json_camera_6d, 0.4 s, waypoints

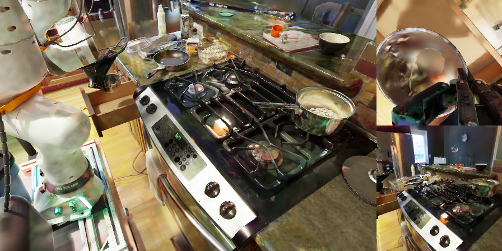R -404 -175 1050, 7 56 83, -22 82 -53, 4. Camera 802, 0 -73 -68
{"arm": {"position": [-0.404, -0.175, 1.050], "rotation": [0.973, 0.144, -0.178, -0.219, 0.819, -0.531], "gripper": 0.004}}

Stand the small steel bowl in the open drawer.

{"arm": {"position": [-0.413, -0.189, 1.100], "rotation": [0.968, 0.184, -0.170, -0.248, 0.806, -0.537], "gripper": 0.000}}
